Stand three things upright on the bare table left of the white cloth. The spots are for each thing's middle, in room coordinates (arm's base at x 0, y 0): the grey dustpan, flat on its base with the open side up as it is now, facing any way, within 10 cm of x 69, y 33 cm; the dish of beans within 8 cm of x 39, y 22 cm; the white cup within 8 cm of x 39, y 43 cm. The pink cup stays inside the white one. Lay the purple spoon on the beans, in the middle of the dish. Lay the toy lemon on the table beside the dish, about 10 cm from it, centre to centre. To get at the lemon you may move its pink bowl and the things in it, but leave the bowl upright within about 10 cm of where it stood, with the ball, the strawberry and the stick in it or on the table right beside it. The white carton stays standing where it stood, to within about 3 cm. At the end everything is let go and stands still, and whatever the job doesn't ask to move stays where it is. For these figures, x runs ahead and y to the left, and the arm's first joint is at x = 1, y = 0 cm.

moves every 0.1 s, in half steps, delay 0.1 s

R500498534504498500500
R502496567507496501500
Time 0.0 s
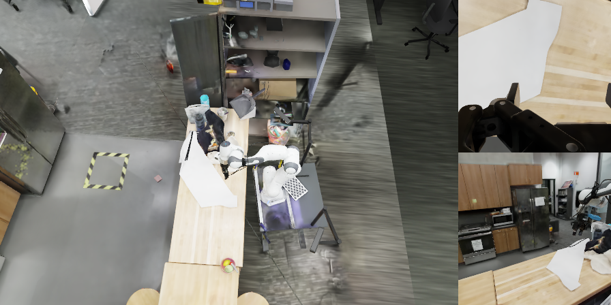C563 R486999507497595470521471407088e606999507

R505494622514494501500
R505488665520490503500
R505484690523488501500
R505482699525488500500
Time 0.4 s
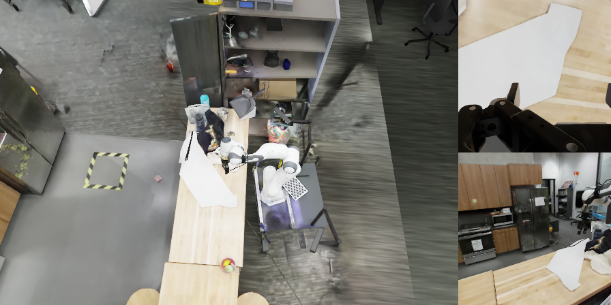C563 R486999526495597477524479405088e604999507

R506482701526486497500
R507484703526486497500
R511484703527486495500
R512484705528486496500
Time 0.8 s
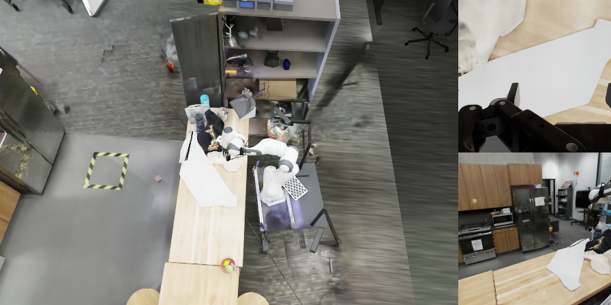C563 R488999554495599488529490405088e599999508

R515484705529486498500
R520486705529486498500
R529486705529486498500
R536486706530484497500
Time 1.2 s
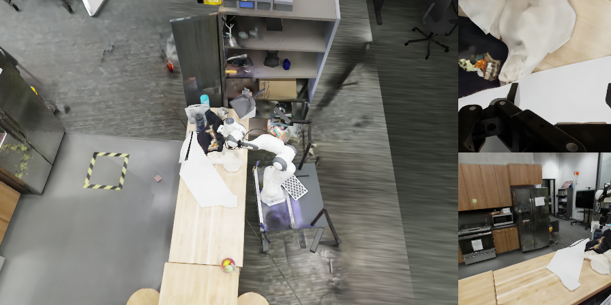C563 R492999583494600500534502406088e591999510

R544486704530484497500
R550486703530484497500
R557486699532486496500
R563486698532486496500
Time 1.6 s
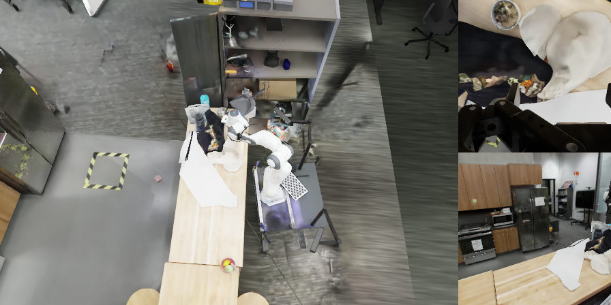C563 R499999611492599513539516409088e584999512

R569486692532486496500
R572486688530486497500
R579488685529486498500
R583488685530486497500
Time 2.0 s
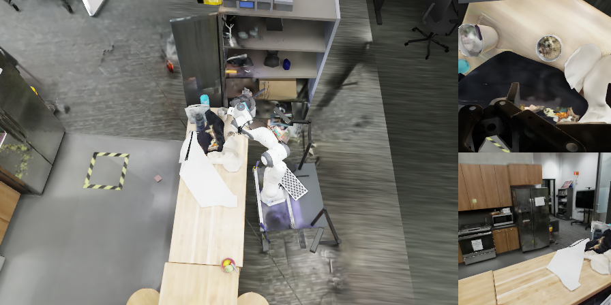C563 R511999638489596527545529415088e574999515

R591488682532486496500
R596490682531488495500
R603494679530488493500
R607498678530488493500
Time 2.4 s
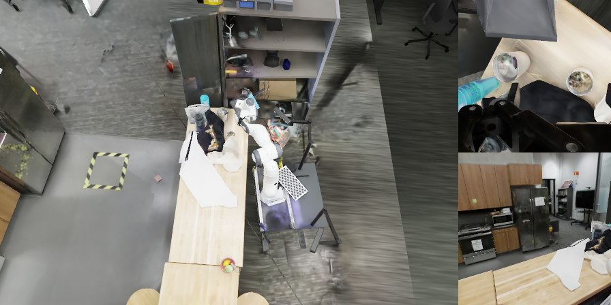C563 R526999662485591540548542423088e561999521

R604500669528488494500
R604500660527488495500
R585498633523490497500
R567494612520490499500
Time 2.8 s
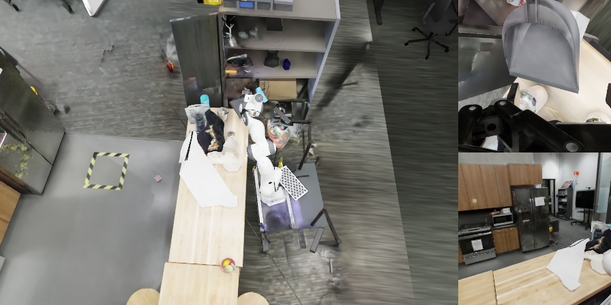C563 R544999683485585550552550431088e553999531

R532492576513492500500
R508490548509494500500
R493488529505494502500
R485488519505496502500
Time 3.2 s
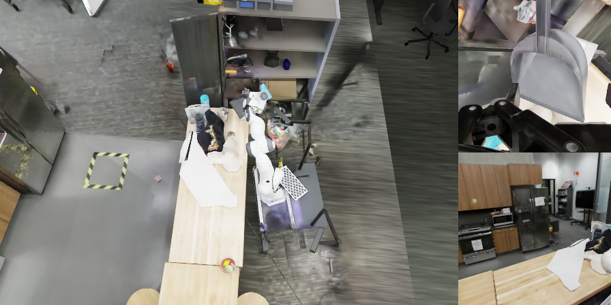C563 R549999691485583553554552434088e552999538

R490488515504496503500
R493490513
R499492512
R502496508
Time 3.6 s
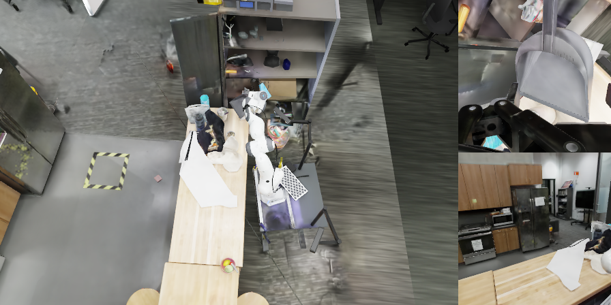C563 R548999692484582554555553436088e552999539

R500500504
hold
R496502497
R496500497
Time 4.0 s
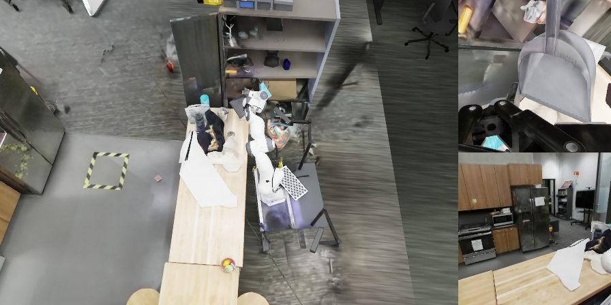C563 R548999693483582555555554436088e552999540

hold
hold
hold
R500500496
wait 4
R507520517
R511542537
R517570566
R523594590
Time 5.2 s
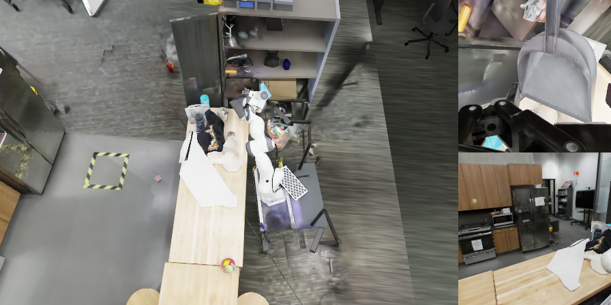C563 R548999695482582554554554436088e552999543

R525606602
R525610609
R520594601
R513576588
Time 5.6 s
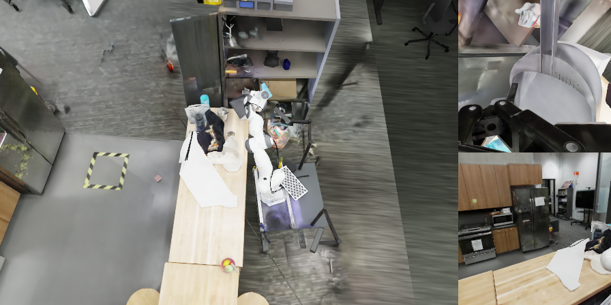C563 R552999707483583553554553435088e552999554

R507544564
R500518543
R496500527
R493492517
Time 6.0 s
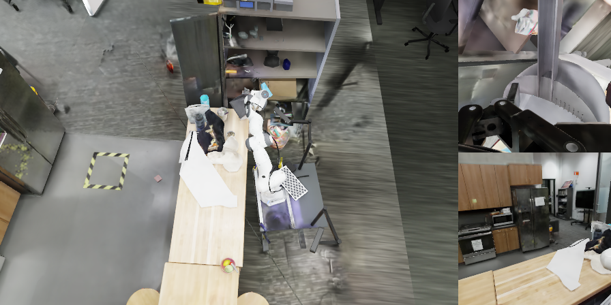C563 R554999713484583554555552435088e553999561

R495494512
R498500508
R502506504
R504506503
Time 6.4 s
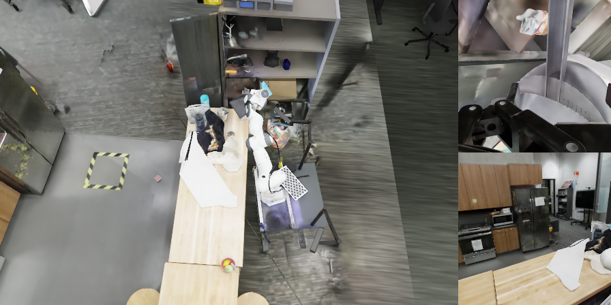C563 R553999715483582554555554436088e553999562

R503504501
hold
hold
hold
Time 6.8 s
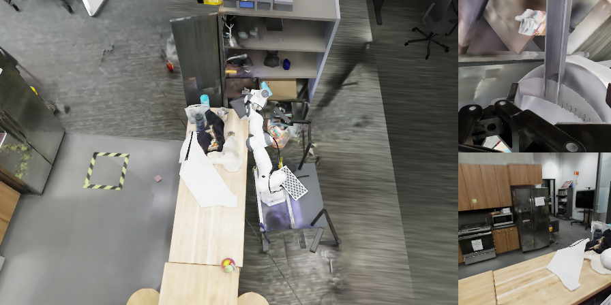C563 R553999715483582554555553436088e553999563

R504514516500500500474
R508530532500500500474
R508540541500500500478
R507546542500500500487
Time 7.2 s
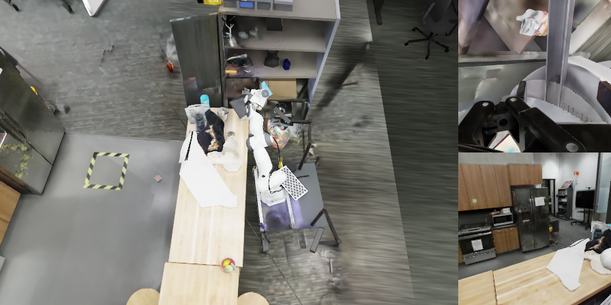C563 R554999717483582554555554436065e554999564

R500544538
R494538535
R490534533
R488534532
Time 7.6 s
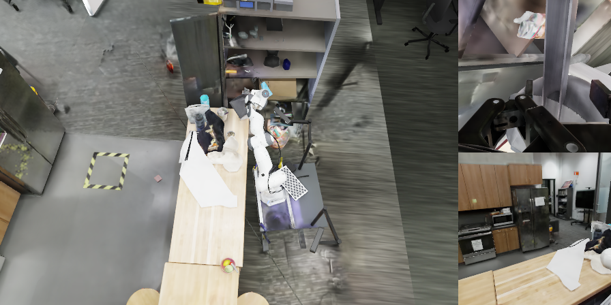C563 R554999722483582554556554437062e557999569

R491522525
R493514517
R497504511
R497498506
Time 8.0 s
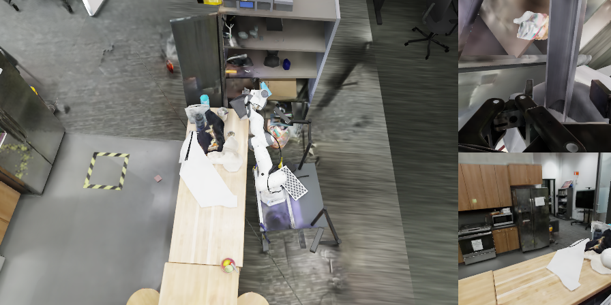C563 R554999724483582554556554437062e558999571

R496494502500502500460
R497494499500502500460
R499496498500502500460
R501500497499502498460
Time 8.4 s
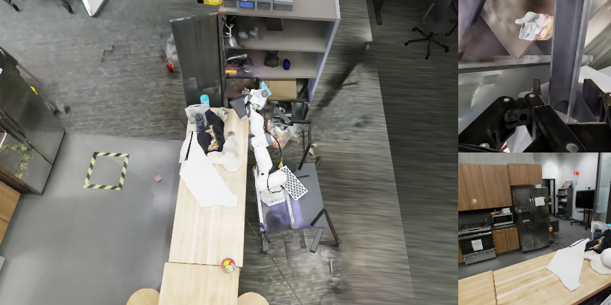C563 R553999725482582555555554437038e558999571

R501500497499502498462
R501500497499502498470
R501500497499502498470
R501466490499500498470
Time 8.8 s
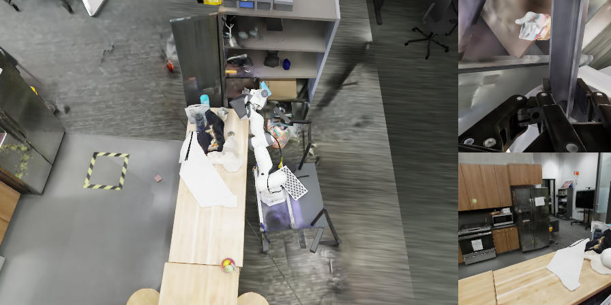C563 R553999725482582555555554437030e558999571

R502432483
R490402451499496498490
R480384420497494499490
R456398363496488497490
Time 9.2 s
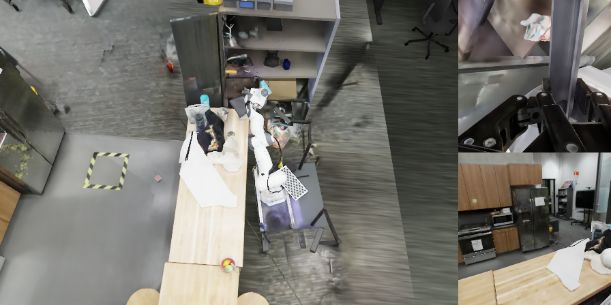C563 R552999724482581556555555438030e556999567

R435422315495480498490
R420446275493474499490
R413466245493470499490
R419492223488468499490
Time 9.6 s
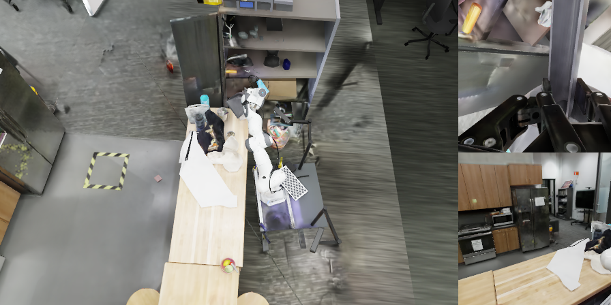C563 R539999707478579557561557445030e552999552

R425516209486468499490
R427532203486466499490e626358296
R420528207489464501490
R406512215493462504490
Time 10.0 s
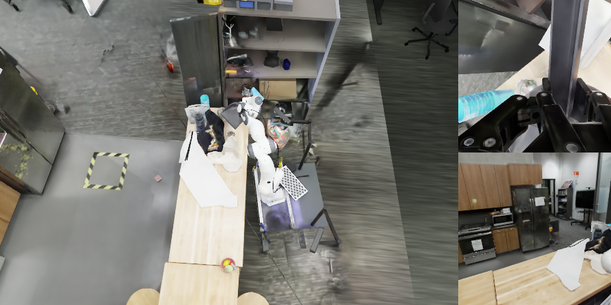C563 R528999674474583550569552450030e559999528

R396496222497460506490
R390494228499460507490
R391498234502462508490
R393508242503462505490
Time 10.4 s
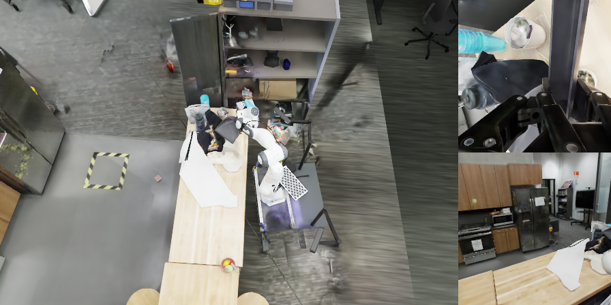C563 R511999641465584543576552461030e576999509

R394516248505462504490
R398522255504462503490
R402526262504462503490
R402528267504462503490
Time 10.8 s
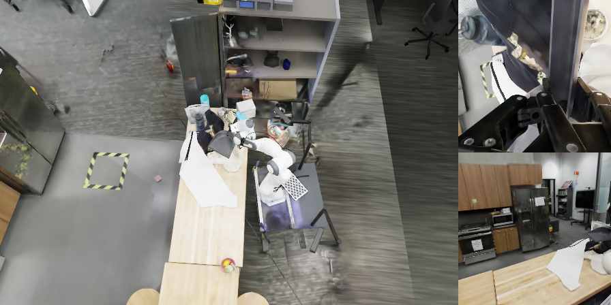C563 R493999608457583535581552474030e588999496

R402528271505462502490
R404528275505464502490e566516467
R403530277506464503490e555514480
R404530279505464504490
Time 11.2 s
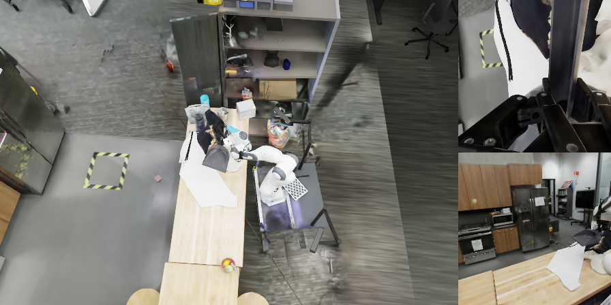C563 R476999577452583527584552489030e593999491

R405530281505464504490
R409532284504464503490
R410534287504464503490
R411538289504466503490
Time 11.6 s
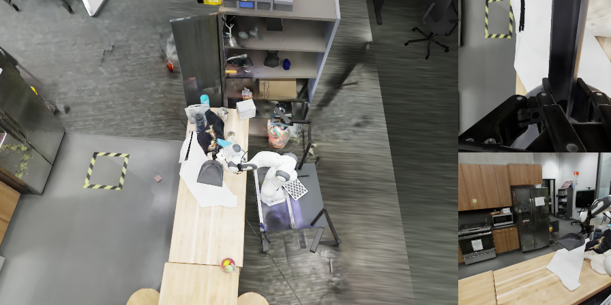C563 R460999545447583519585553504030e594999490

R411544292504466503490
R411550292503466501490
R408554291501466502490
R406554292501466502490
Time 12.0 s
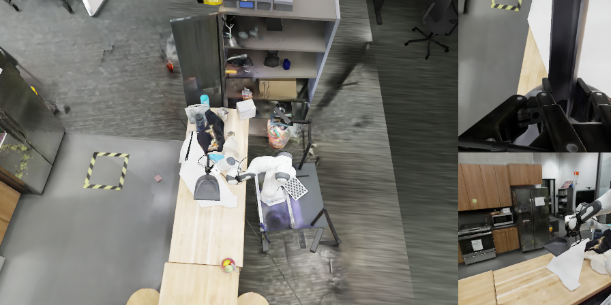C563 R447999514445582511583553518030e586999490

R406554292501466502490
R409556297501468502490
R414556303501468502490
R422554322501472502490
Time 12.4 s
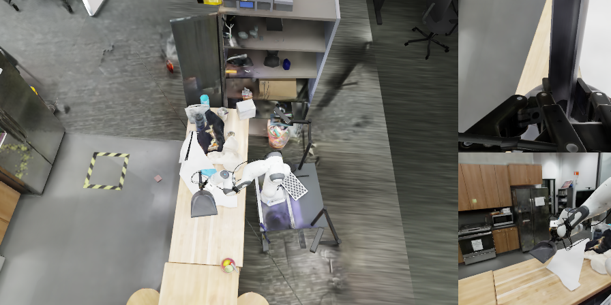C563 R435999483444583502579553531030e572999490

R428552337501474502490
R433548345499474503490
R436546348496476502490
R435550333496474500490
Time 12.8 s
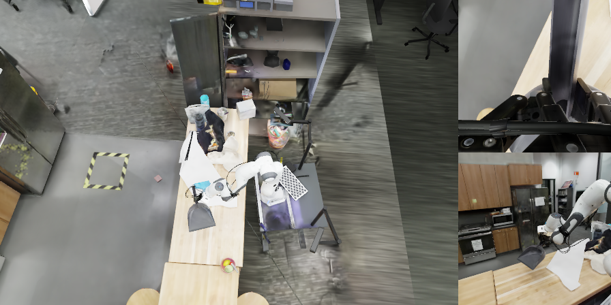C563 R425999460443582497574553540030e555999492

R434556318497472499490
R430564294497468499490e352570491
R428570278499466498490e350586465
R436594301502470499490
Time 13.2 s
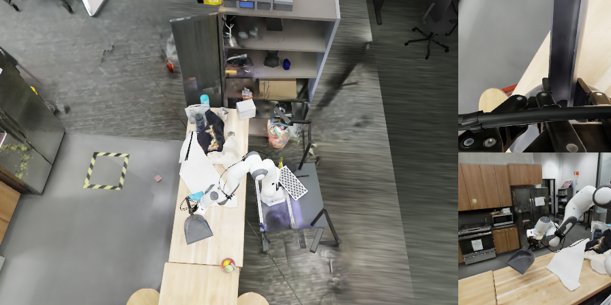C563 R416999435444582488569554547030e537999494

R445614325503472501490
R460636383503480501490
R474650430501486502490
R486628462502490504490
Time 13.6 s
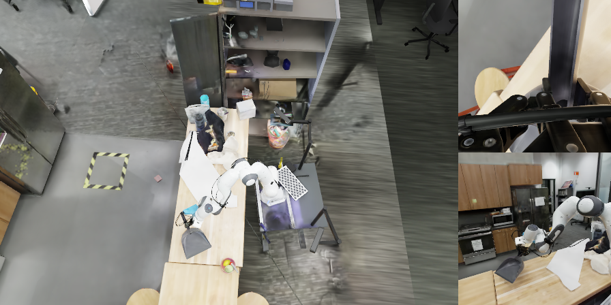C563 R409999417446583485567553553030e521999488

R497598470500490504490
R504562469500490504490
R509536466498490505490
R511526465498490505490
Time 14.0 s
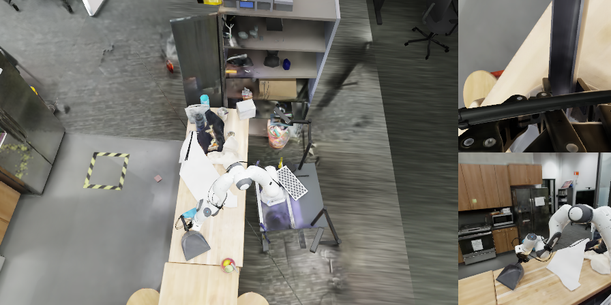C563 R407999417446583486567552553030e514999485

R514526467499490503490
R517520468499488503490
R518514470499488503490
R519510472499488503490
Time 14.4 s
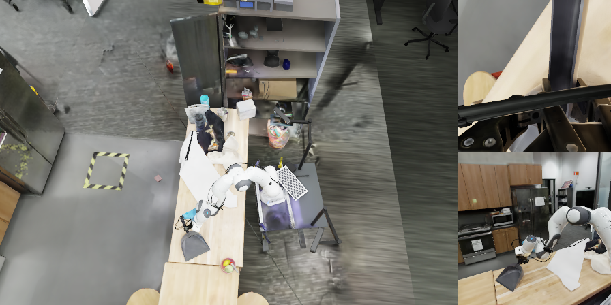C563 R406999416446583485566553553030e513999483

R522508473501488502490
R522506473501490502534
R522504473501490502534
R522504477500490500534
